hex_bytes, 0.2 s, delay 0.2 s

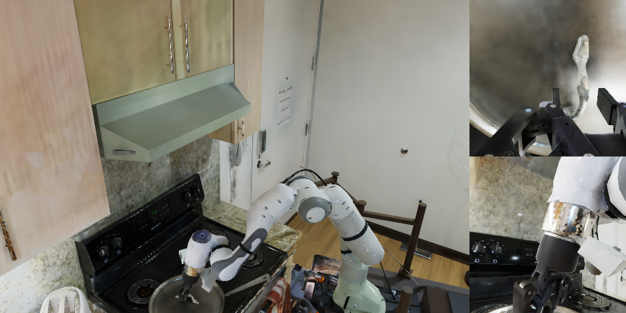R -206 1188 1142, -25 97 8, -30 0 -95, 44. Camera 1340, 0 43 90, 100 0 0

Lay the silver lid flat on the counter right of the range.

8008008008008008007F5
